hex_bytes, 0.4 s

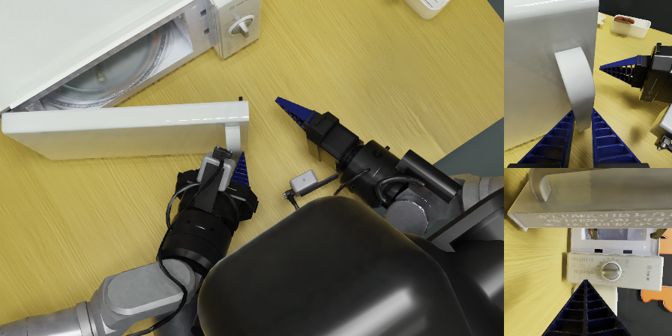R 48 1019 283, -79 19 59, -15 -98 12, 0. L -28 976 186, 27 51 82, 95 0 -32, 23. Camera 1116, 0 99 17, 100 0 0

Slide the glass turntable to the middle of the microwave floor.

800800800800800800FFF8997B68FD8D681278BFFF
